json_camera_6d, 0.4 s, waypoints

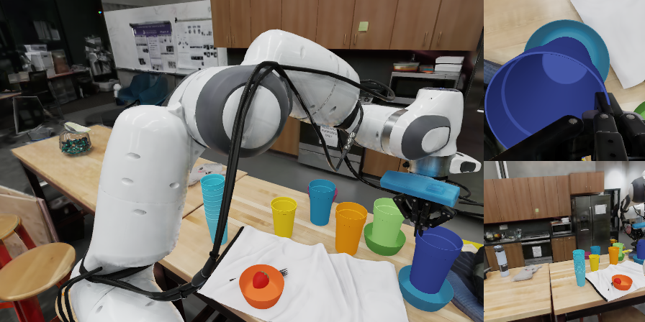R 430 173 676, 10 93 35, -62 -22 76, 3. Camera 660, -5 -90 -43
{"arm": {"position": [0.430, 0.173, 0.676], "rotation": [-0.780, 0.290, -0.555, -0.618, -0.216, 0.756], "gripper": 0.003}}

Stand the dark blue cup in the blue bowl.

{"arm": {"position": [0.440, 0.208, 0.697], "rotation": [-0.785, 0.297, -0.544, -0.610, -0.213, 0.763], "gripper": 0.000}}
